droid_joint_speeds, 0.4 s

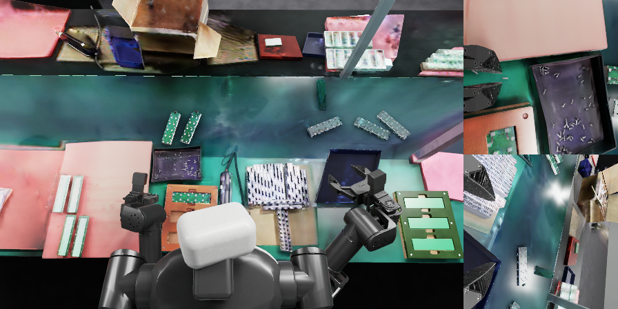R joints 3 -7 -47 -129 31 48 92, 381 -446 237, 77 31 -56, 37 -93 -1, 92. L joints 11 2 3 -126 -63 80 -69, 340 306 39, 42 -7 -90, -18 -98 -1, 13. Camera 38 -44 1337, 35 0 -94, -2 -100 -1

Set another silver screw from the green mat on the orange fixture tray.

[0.00, 0.00, 0.00, 0.00, 0.00, 0.00, 0.00, 0.00, -0.01, -0.01, 0.01, 0.02, 0.02, -0.02, 0.03, 0.85]
